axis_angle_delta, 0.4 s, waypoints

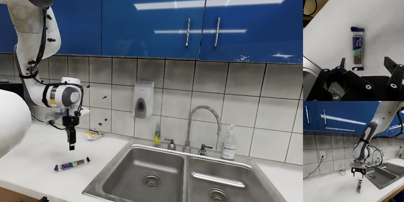R 463 205 111, -2 3 -100, 65 76 1, 88. Camera -93 -350 487, 95 25 -17, 26 -96 6

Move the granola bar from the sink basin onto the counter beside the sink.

position: -1.8 -0.8 3.7; rotation: -0.84 -0.52 -0.13 1.5
